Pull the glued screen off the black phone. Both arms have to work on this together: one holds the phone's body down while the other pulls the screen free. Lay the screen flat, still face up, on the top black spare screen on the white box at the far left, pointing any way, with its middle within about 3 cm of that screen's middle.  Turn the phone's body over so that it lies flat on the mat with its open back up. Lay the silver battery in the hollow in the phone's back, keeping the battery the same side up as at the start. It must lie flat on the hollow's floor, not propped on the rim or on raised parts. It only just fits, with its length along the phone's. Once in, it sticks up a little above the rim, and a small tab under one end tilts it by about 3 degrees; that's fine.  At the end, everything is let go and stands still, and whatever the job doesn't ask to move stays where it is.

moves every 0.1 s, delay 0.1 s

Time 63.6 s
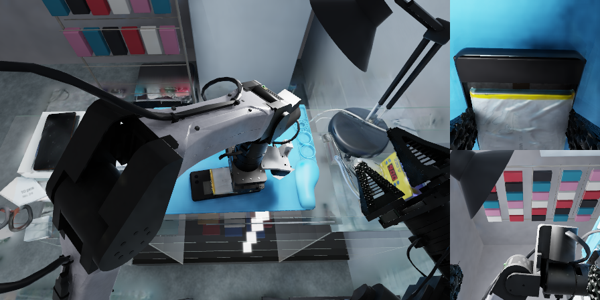C561 R552580298462499592498600500094 L505641312489599500515501401065

L510500503501501497500
L509500503501501495500
L509500503502501493500
L509500503502501493500
L508500502501500494500
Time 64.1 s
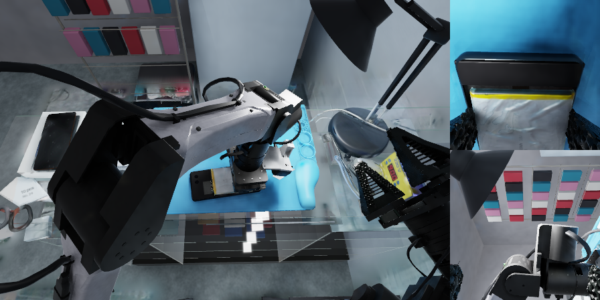C561 R552580298462499592498600500094 L505641312490599500515502401065

L508500502501500494500
L507500502501500495500
L507500502501501495500
L508500502500501495500
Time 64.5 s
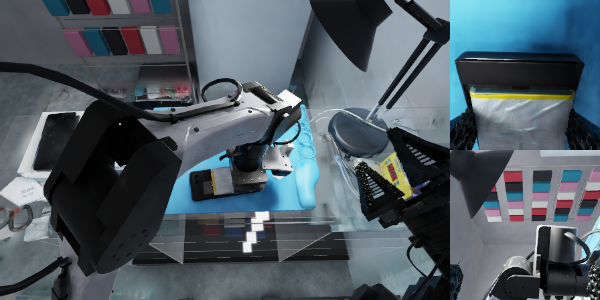C561 R552580298462499592498600500094 L505641312490600501515502401065

L507500502500501495500
L507500502500500495500
L507498503500500496500
L506497503499501497500
L507498503499501497500
L509498504500501496500
L509498504500501496500
L509498504500501496500
L509498504500501496500
L509498504500501496500
L508498504500501496500
L506499503
L504499502
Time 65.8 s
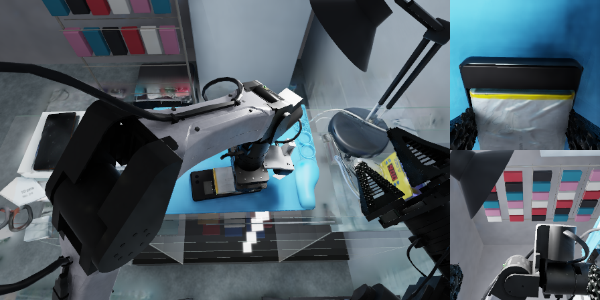C561 R552580298462499592498600500094 L507641312492600501514502401065

L504499501
L503500501
L502500501
hold
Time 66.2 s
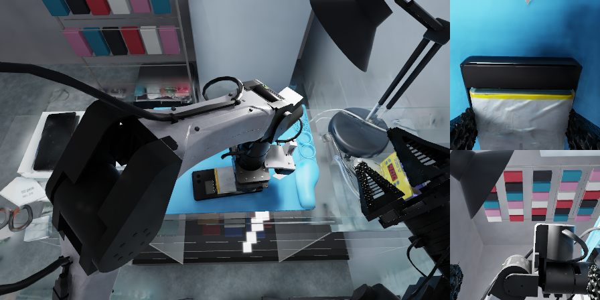C561 R552580298462499592498600500094 L507640312494600501514502401065

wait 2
L501501500
L501502500500500498500
L501502500
L500502500
L501502499
L498502497
L495502496
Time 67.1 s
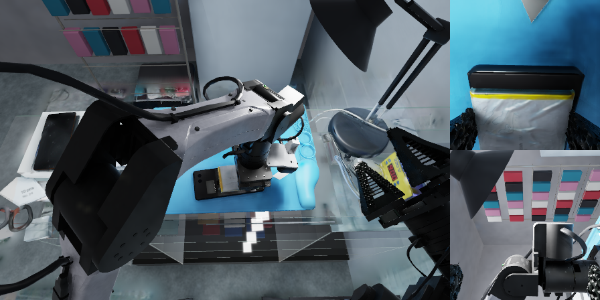C561 R552580298462499592498600500094 L509640313497600502513502401065

L494502495
L494502495
L494502495
L494502495
L494498495
L494495496
L492494495498500506500
L491494496498500510500
L490493496498500512500
L490494499498499513500
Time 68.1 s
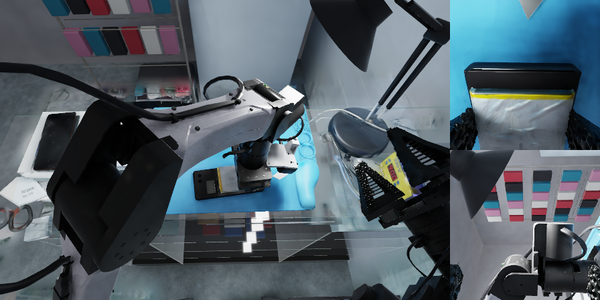C561 R552580298462499592498600500094 L509640313496600501513501401065

L490495497499500511500
L491496496499499509500
L492495496500499508500
L494495498500499506500
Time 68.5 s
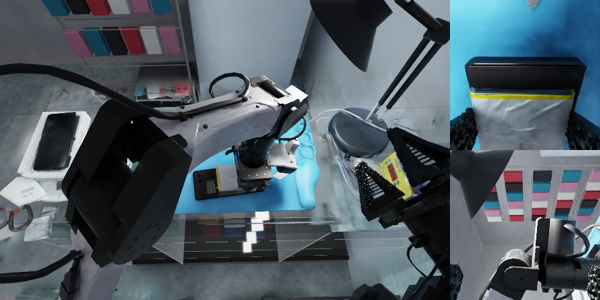C561 R552580298462499592498600500094 L508640313490599499513500401065

L495496499500499506500
L496496499500499505500
L496497499500499504500
L496498498500500503500
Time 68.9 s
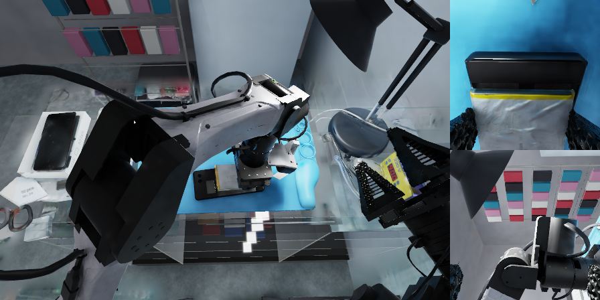C561 R552580298462499592498600500094 L507639313487599499513501401065

L497499499
hold
hold
hold
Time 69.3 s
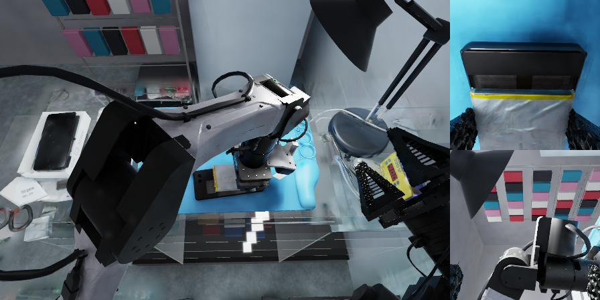C561 R552580298462499592498600500094 L506639312484599499513501401065

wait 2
L501501500
L502503500
L502504500
L502505500
L502504500
L502503501
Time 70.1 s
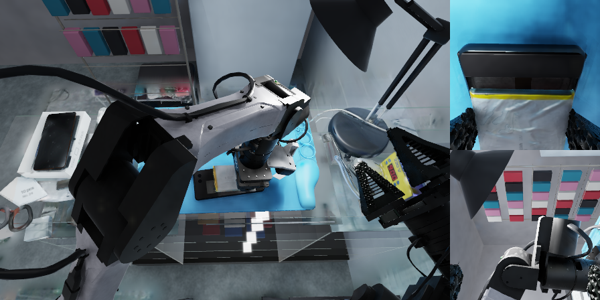C561 R552580298462499592498600500094 L506639312484599499513501401065

L502502501
L502502501
L502502501
L502502501
L502502501
L502502501
L501502501
L501502500
L500502499
